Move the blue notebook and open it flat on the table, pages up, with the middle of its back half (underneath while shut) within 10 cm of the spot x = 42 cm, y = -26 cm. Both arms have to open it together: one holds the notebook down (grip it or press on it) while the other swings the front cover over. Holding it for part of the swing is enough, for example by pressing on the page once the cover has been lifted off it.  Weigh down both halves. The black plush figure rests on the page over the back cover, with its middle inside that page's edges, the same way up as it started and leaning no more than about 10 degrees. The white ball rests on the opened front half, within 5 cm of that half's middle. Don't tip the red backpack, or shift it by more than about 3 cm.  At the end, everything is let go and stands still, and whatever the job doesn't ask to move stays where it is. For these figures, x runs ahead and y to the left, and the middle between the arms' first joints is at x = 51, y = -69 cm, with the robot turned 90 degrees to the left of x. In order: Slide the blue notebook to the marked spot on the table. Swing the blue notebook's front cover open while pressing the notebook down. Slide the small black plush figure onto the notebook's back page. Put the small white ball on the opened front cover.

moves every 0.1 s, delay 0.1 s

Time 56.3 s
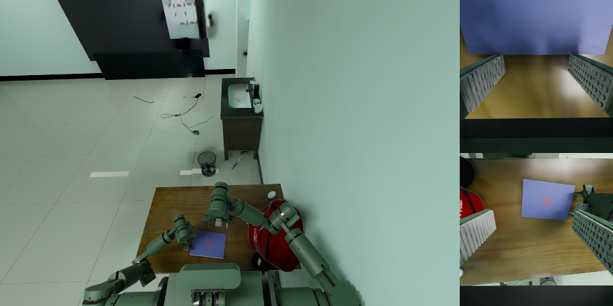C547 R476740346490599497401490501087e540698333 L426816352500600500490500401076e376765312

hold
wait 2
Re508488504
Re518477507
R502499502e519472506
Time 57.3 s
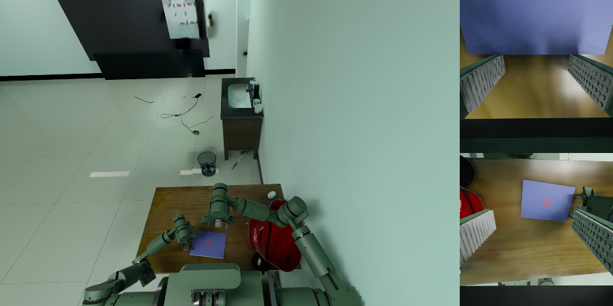C547 R475740346490599497400490498087e549686336 L426816352500600500490500401076e376765312

R503499502e517454492
R502499502e515453488
R502499502e511452484
R502498503e508453480
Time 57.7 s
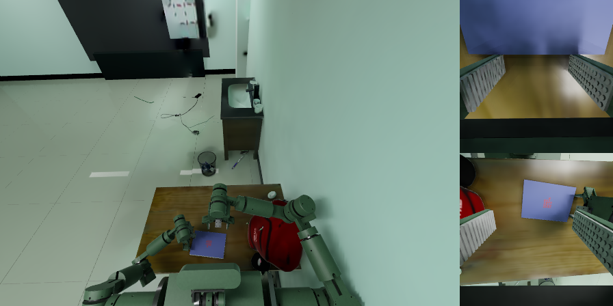C547 R475741345491600497400491498087e553673334 L426816352500600500490500401076e376765312

R502497504e504454477
R501497505e500456473
R500497506e496458470
R500496506e494466473
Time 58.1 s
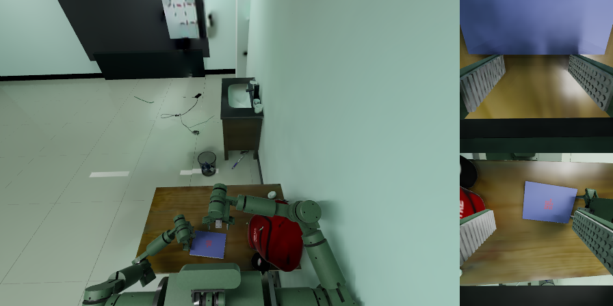C547 R476741345492600496400492498087e555661328 L426816352500600500490500401076e376765312

R500495507501503501500
R498496505
R498497503
R499498502
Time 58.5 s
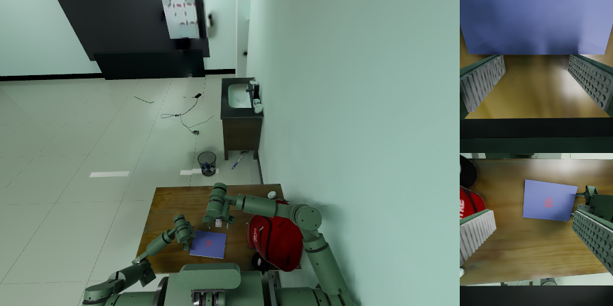C547 R476741346492600497400492500087e554655324 L426816352500600500490500401076e376765312

hold
R499500498
hold
hold
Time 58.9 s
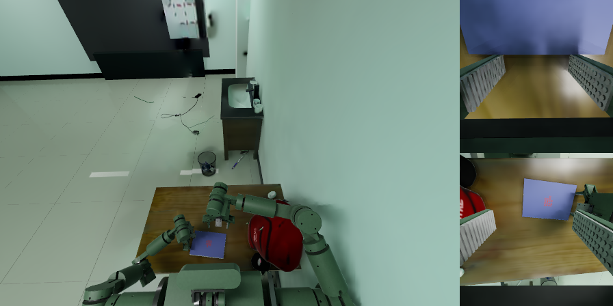C547 R476740346491600497400491501087e553653322 L426816352500600500490500401076e376765312

hold
hold
hold
R497513495499500500489 L498485501
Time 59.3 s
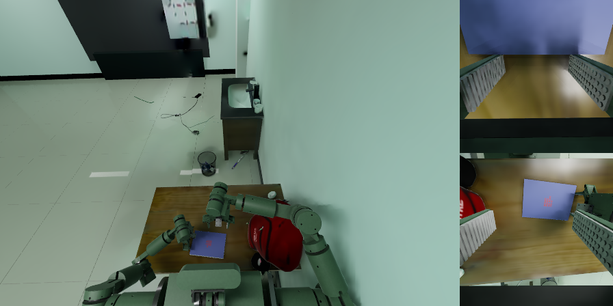C547 R476740346491600497400491501087e553653322 L426816352500600500490500401076e376765312

R494527490498501500489 L497471501
R491546484497502500472 L519475511499500493480
R488560479497503501482 L540481520498500486480
R488565477497503500470 L550487524498500483464
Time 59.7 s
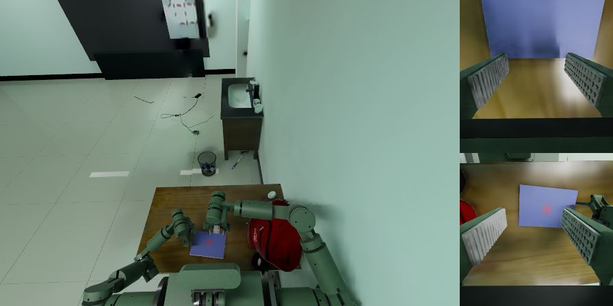C547 R473752342490599495401490502067e552656324 L429808354504600499490500401068e379762315

R489566477496502500483 L556493527498500482481
R488566476496502500468 L556494526498500482466
R487566476497503500483 L556494525498500482482
R489558479497503500480 L543502517498500488480
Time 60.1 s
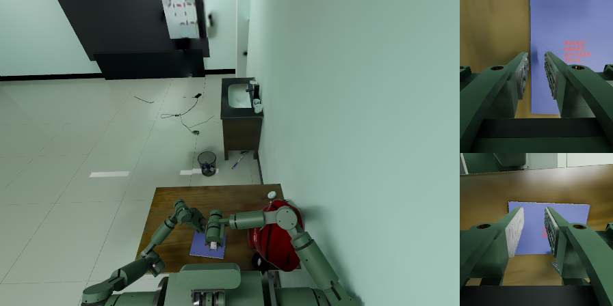C547 R466785331488599490401489508019e545670328 L456803367535594497490500401012e386758318

R492550482497502500494e489537507 L531509509499500493500
R495537489498501500492e495532508 L523516503499500496500
R499527494 L517521498
R500523498 L510516498
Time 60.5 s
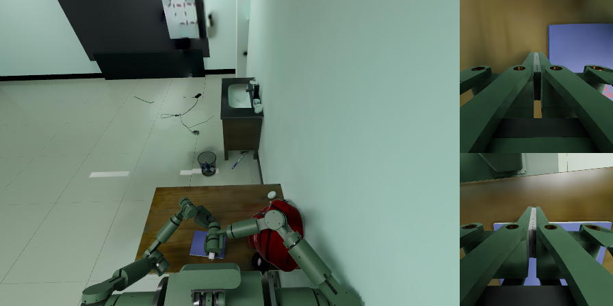C547 R463804326488598487401489510000e540683330 L469808372544590495490500400000e391757318

R500522499 L503510499
R500512499 L500505499
R500502498e503507503
Re503506503
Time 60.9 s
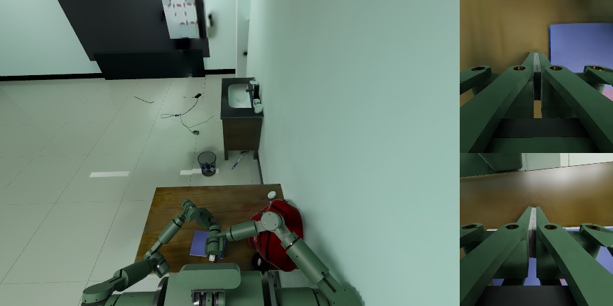C547 R463811325488598487401490510000e539688331 L471812371544589495490499401000e392758317

hold
hold
hold
hold
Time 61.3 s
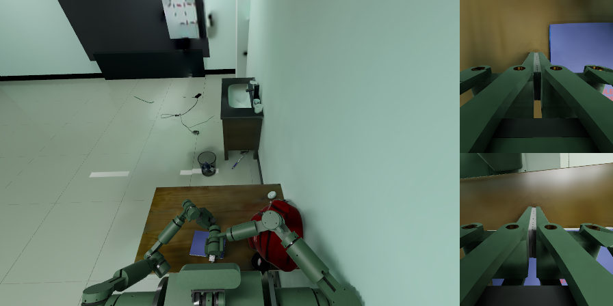C547 R463811325488598487401490511000e540690331 L471812371544590495490500401000e392758317

R500501500
R500502500
R500502500
R500502500e504509504
R500503500e505511504
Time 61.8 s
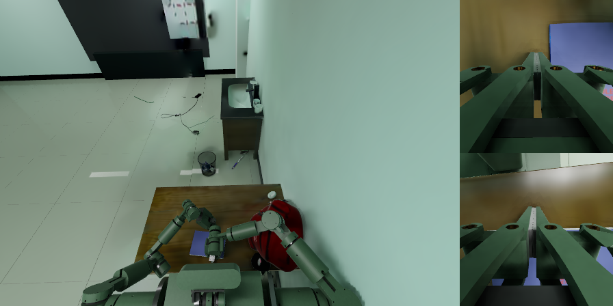C547 R463811325488598487401490511000e540690332 L471812371544590495490500401000e392758317

R500502499
R500502500
R500502500
R500502500
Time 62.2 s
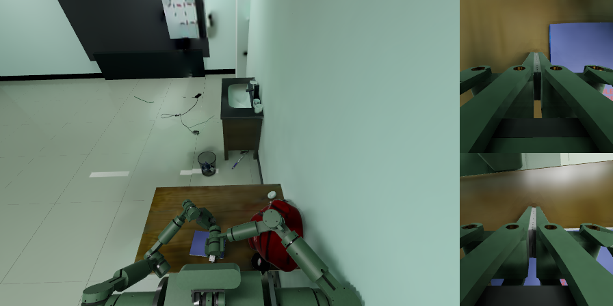C547 R463812325488598487401490511000e541693333 L471812371544590495490500401000e392758317

R500502500e504511503
R500502500e505513504
R499502499
R500500500
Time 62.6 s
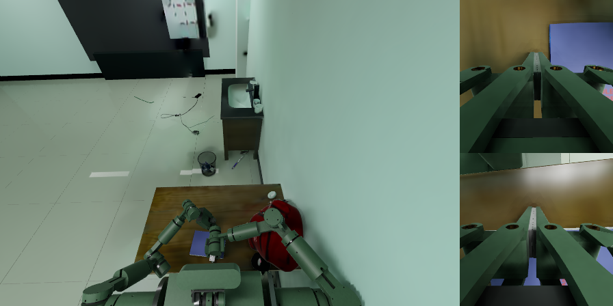C547 R463813326488598487401490511000e542696334 L471812371544590495490500401000e392758317

hold
R500499500
R500498500
hold
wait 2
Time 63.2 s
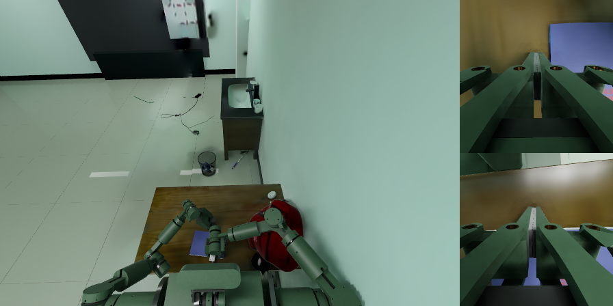C547 R463812325488598487401490511000e542696334 L471812371544590495490500401000e392758317

R500500501 L500500499
R501500502 L500500498
R501500502 L500500498
R500500502 L500500498
R500500502e504510502 L499500498
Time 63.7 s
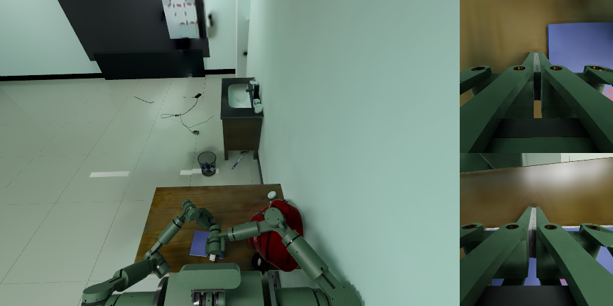C547 R463812326488598487401490511000e542696334 L471812370544590495490500401000e392759317

R500500502e504511503 L499500498
R500500502 L500500498
R500500502 L500500497
R500500502 L500500498
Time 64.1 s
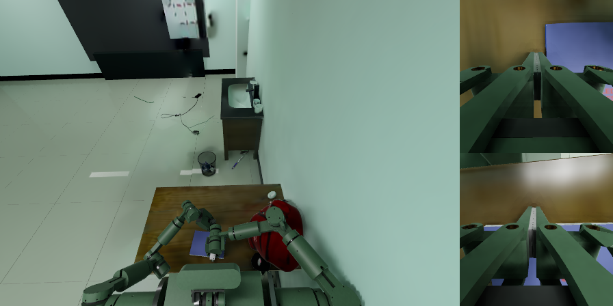C547 R463812327488598487401490511000e543699335 L471812369544590495490500401000e392759316

R500500502 L500500498
R500500502 L500500497
R500500502e503509502 L499500497
R500500502e503510502 L499500498
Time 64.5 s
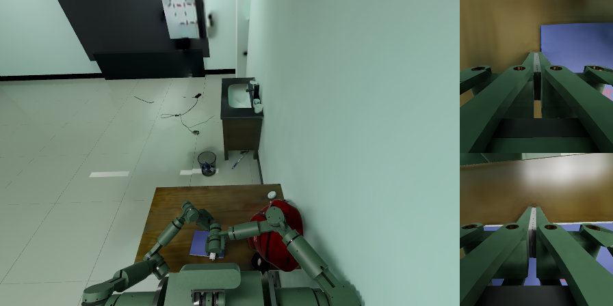C547 R463812328488598487401490511000e544699335 L471812369544590495490500401000e392760316

R500500500 L500500500
hold
hold
hold
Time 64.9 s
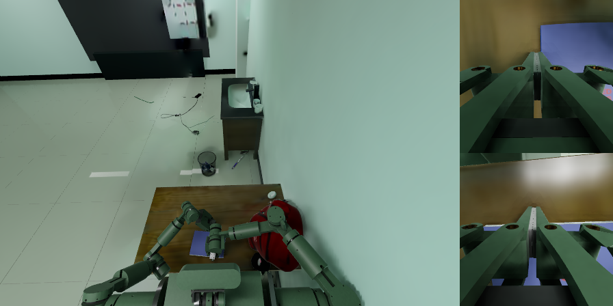C547 R463812328488598487401489510000e544701335 L470812369544590495490500401000e392760316

hold
R500500502
R500496502
R500491501
R500485502
R501481503e505495502
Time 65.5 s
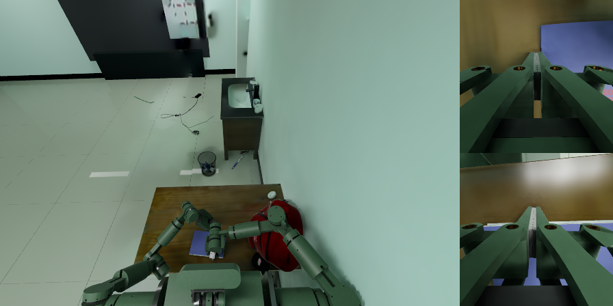C547 R463809328488598486401490511000e545700335 L470812369544590495490500401000e392760316

R501476506e506493502
R500472508
R501471512
R502470516
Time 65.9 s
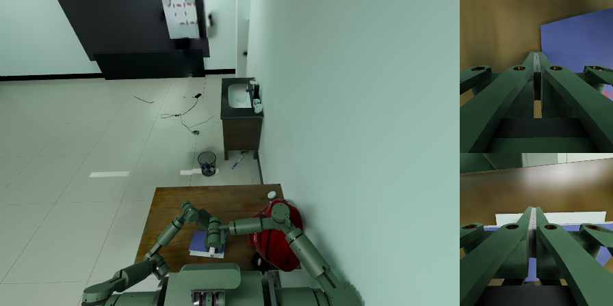C547 R464798330488598486401490511000e546695336 L470812369544590495490500401000e392760316

R502472519
R502473521
R503477522
R503481521
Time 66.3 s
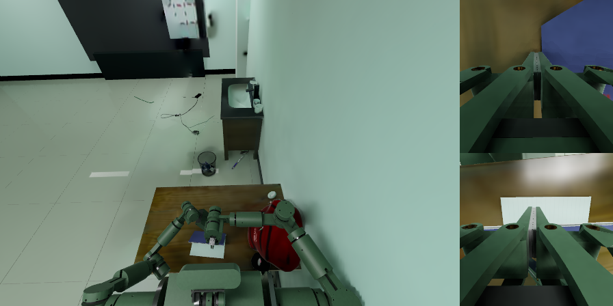C547 R465786339488598487401490511000e547690336 L470812369544590495490500401000e392760316

R501487515
R501491511
R500495505
hold
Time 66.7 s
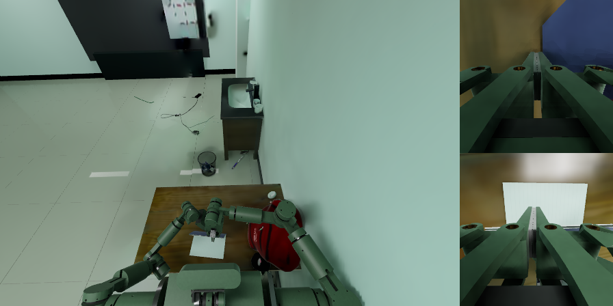C547 R465781345488598487401490511000e547688335 L470812368544590495490500401000e392760316

hold
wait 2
L496494505501500500514
L493488509501500500506
L481476502503499503512
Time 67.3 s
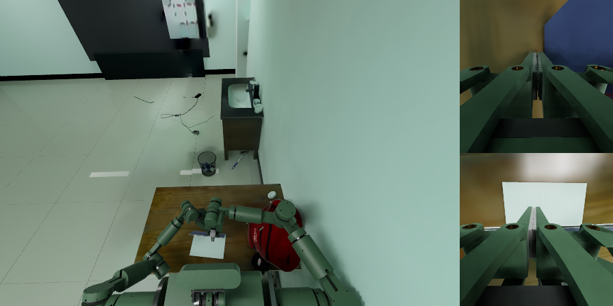C547 R465781345488598487401490511000e547688335 L469810370544590496490500401004e391760316

L469465494506499505506
L464460492507498505519
L461458491507498506515
L461456490508498506523
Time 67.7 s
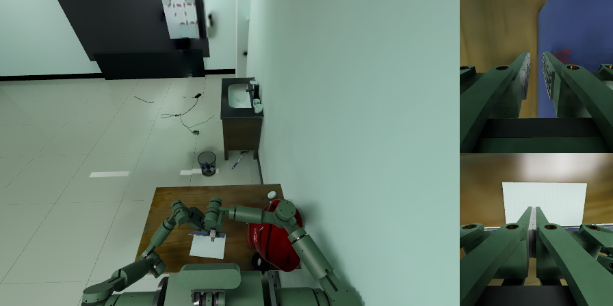C547 R465781345488598487401490511000e547688335 L455794367537593504492507401020e387759318

L462455491508498505515
L470466479506498504515
L477476466504499503508
L490495473502500501505
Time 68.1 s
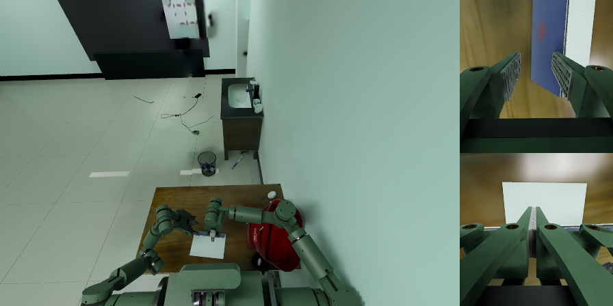C547 R465781345488598487401490511000e547688335 L440778358529595514494516401041e384758319

L501510484
L504519494
L507523503
L505513510
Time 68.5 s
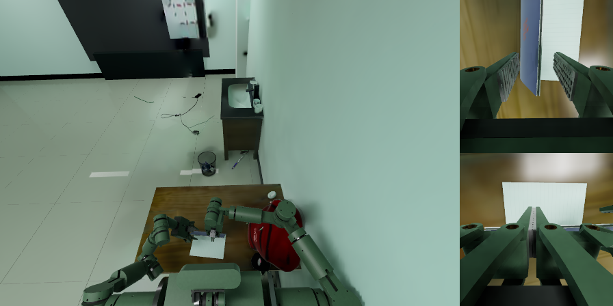C547 R465781345488598487401490511000e547688335 L441782353529594515495518402043e383761316

Re501506501 L502502515
R499500489e503504502 L502494518498501500492
R497501478 L502491519496502501492
R499518482 L502494512498501501494
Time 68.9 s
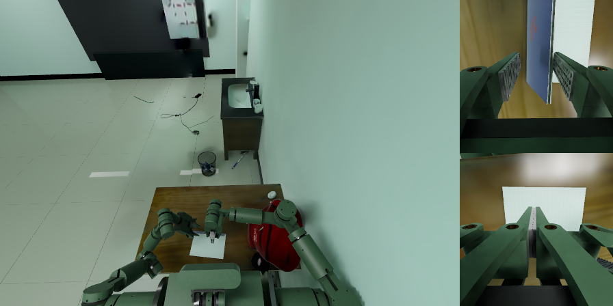C547 R465781342488598487401489511000e547689336 L442783359529595512493515401037e383759318

R501535486 L501498503
R502546488
R502552491
R502540494
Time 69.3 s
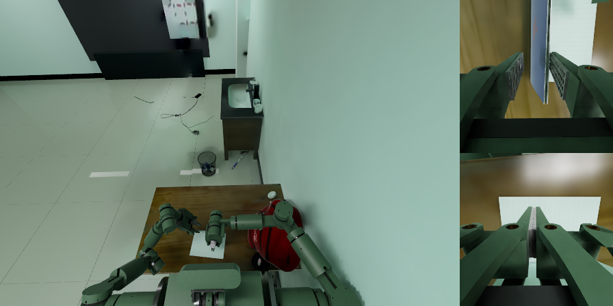C547 R465797336488598487401489511000e548696337 L442782361528595511493514401033e384757320

R501528496
R500522498
R500519499
R500510500
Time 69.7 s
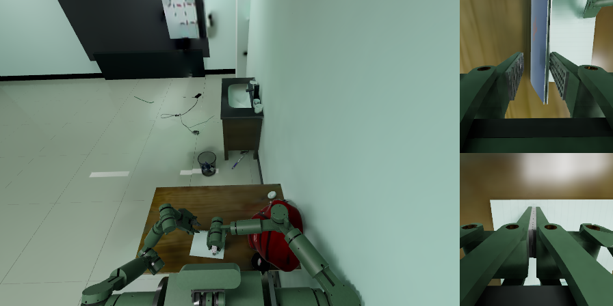C547 R465810335488598487401489511000e547703336 L442782361528595511493514401033e384757320

R500502500
hold
hold
hold
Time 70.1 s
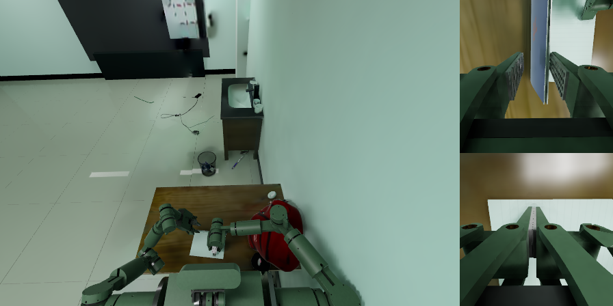C547 R465811335488598487401490511000e547704336 L442782361528595511493514401033e384757320

R499501500
hold
hold
hold
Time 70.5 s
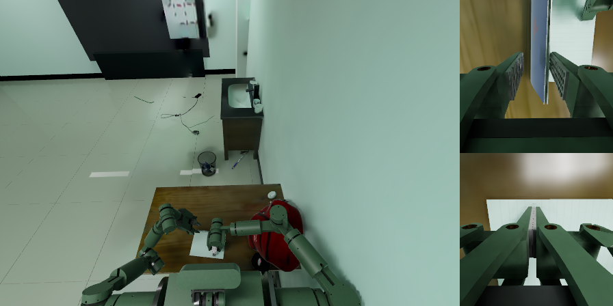C547 R465811335488598487401490511000e547705336 L442782361528595511493514401033e384757320

R500503499
R500503499
hold
R500501500
R499502500
hold
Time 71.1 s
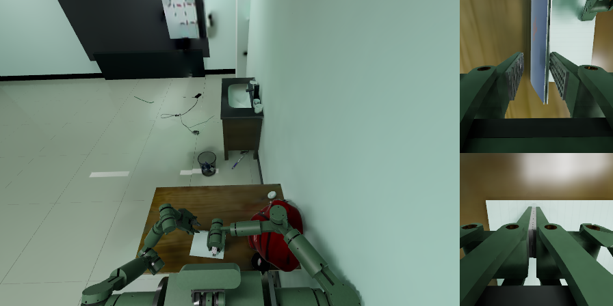C547 R465812334488598487401490511000e547705336 L442782361528595511493514401033e384757320

hold
R500500500
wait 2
L501497512498500500493
R500499500 L503493525496501500493
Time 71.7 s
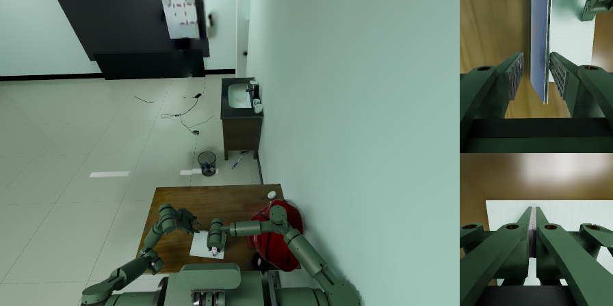C547 R465812334488598487401490511000e547705336 L442782362528595510493513401032e384756321

L505495533497501500492
L505500536497501500500
L504508535498500501507
L504516533499500501507
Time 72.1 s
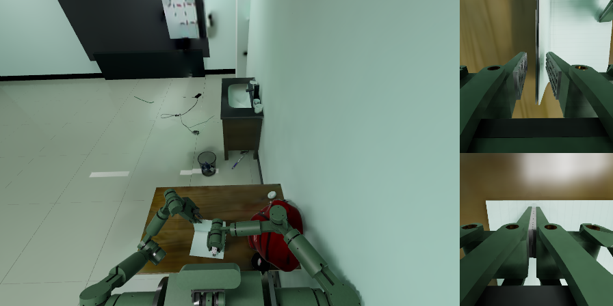C547 R465812334488598487401490511000e547705336 L444782376528596505491508401024e385747328

L503521529498501500519
L503523527498500500515
L503525521499500500523
L502527515500500500516
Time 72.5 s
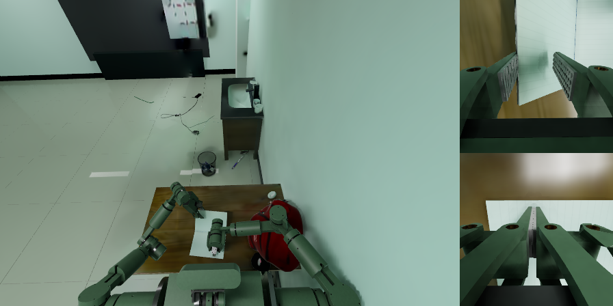C547 R465812334488598487401490511000e547705336 L445791389528596503491506401044e386742331

L501526511500500501520
L501525508499500501512
L501522505499500500512
L500519504500500500507
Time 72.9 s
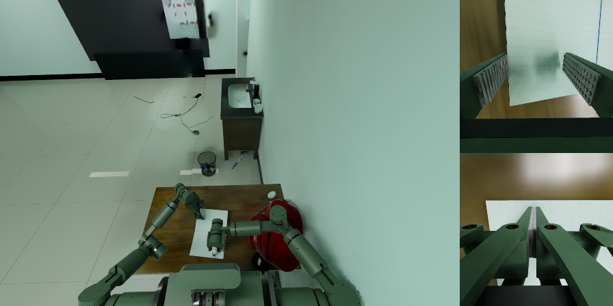C547 R465812334488598487401490511000e547705336 L446803394528596502490505401066e387742331

L500515504500500500506
L501513504
L501507506
L501501507
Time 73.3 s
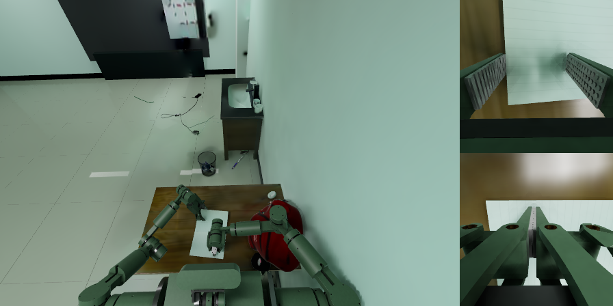C547 R465812334488598487401490511000e547705336 L446809396528596502490505401071e387743330

L501500504
hold
hold
hold
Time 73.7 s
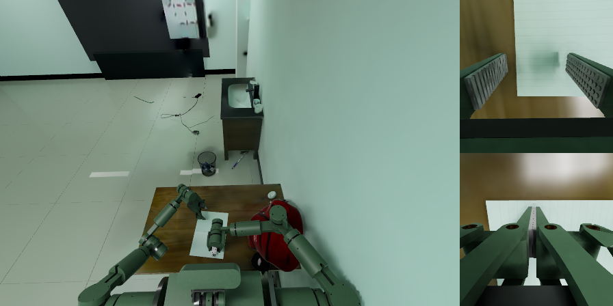C547 R465812334488598487401490511000e547705336 L446809397528596502490505401071e388741331

R500485501 L500487502
R500470501 L500475504
R501453507501501500514 L502471502
R503441513502502500508 L504471498
R506440528506504500523 L514478482500498495491
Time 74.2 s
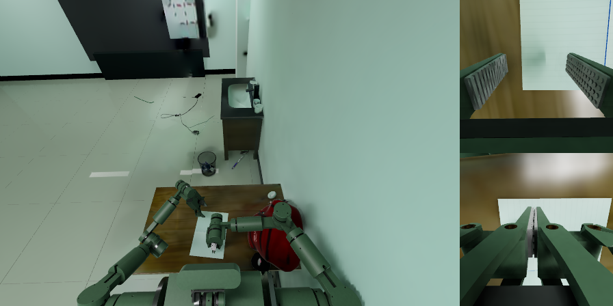C547 R466796336488599488401490512004e548696337 L447799398528596502490505401071e388739332

R509441540508506499516 L523484467499497490491
R510442543508506499531 L527491456498497488482
R509442543509506500522 L529493451498497488491
R510442543509507499532 L530494450498497488484
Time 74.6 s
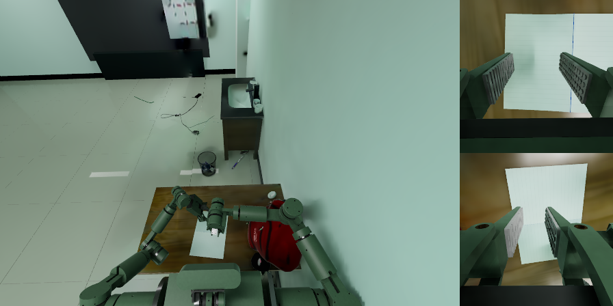C547 R469771353489599500402489519033e551681335 L457792383541591503495505400053e388750325

R510442543508507499522 L531494450499497488491
R509443541508506500532 L530494450498497488484
R509445540508506499521 L530493450498497488492
R506458530506504499522 L530493450498497488483
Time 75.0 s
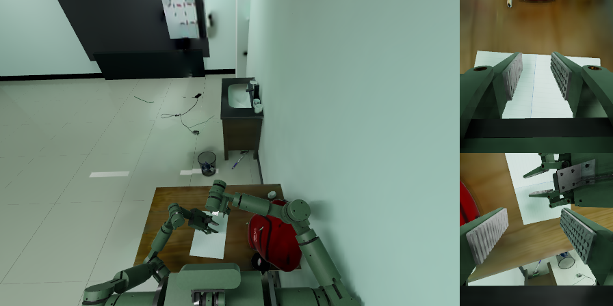C547 R473749369490599512404487527064e550670331 L470789364556583503500504400036e391764312

R503471520504503500512 L530493449498497488491
R502486510502502500508 L530493449498497488485
R500497501 L530493449498497488493
L530499455498498489486
